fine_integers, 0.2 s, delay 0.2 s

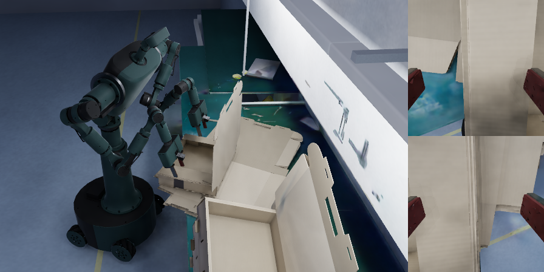R 327 -204 137, 30 1 -95, 2 -100 -1, 73. L 318 142 136, 24 0 -97, 1 -100 0, 73. Camera 910 -1477 1277, -28 78 -56, 94 34 0
32658,-20415,13702,-30965,-283,-4802,7305,31810,14232,13644,-31186,-139,-3772,7297

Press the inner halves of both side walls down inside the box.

32618,-20294,13126,-30947,-292,-4715,7358,31801,14244,13101,-31183,-185,-3730,7344
